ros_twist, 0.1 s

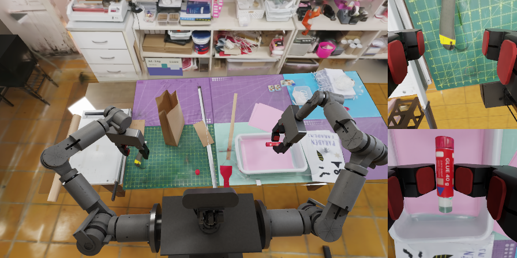R 481 -449 126, 1 12 -99, 100 -4 0, 3. L 450 399 115, 0 0 -100, -25 -97 0, 106. Camera -90 37 1325, 50 1 -86, -3 -100 -2

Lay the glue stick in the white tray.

right_twist: {linear: {x: -0.016, y: -0.198, z: -0.050}, angular: {x: -0.03, y: 0.01, z: 0.06}}
right_gripper: {position: 0.001}
left_twist: {linear: {x: 0.000, y: 0.000, z: 0.000}, angular: {x: 0.00, y: 0.00, z: 0.00}}
left_gripper: {position: 0.106}
